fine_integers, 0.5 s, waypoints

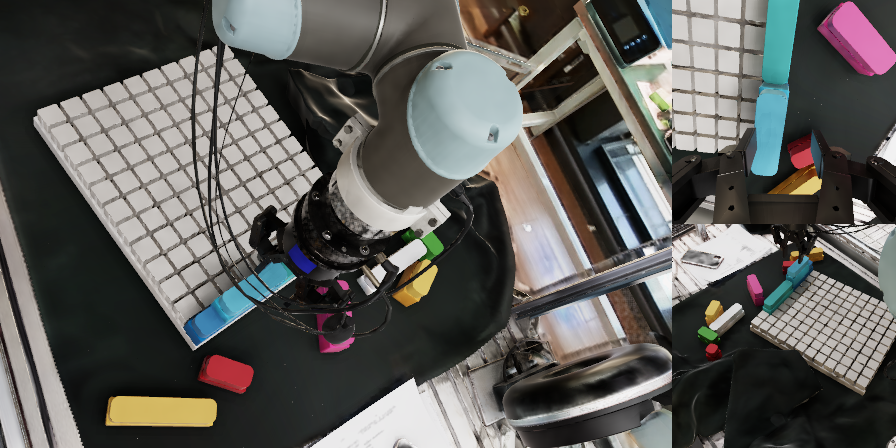R 664 -106 145, 1 -2 -100, 92 38 1, 50. Camera 775 -386 768, -21 52 -83, 40 82 41
66448,-10608,14462,17323,25959,-85,4972

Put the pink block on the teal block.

71417,-308,10750,6625,30643,-5,5015
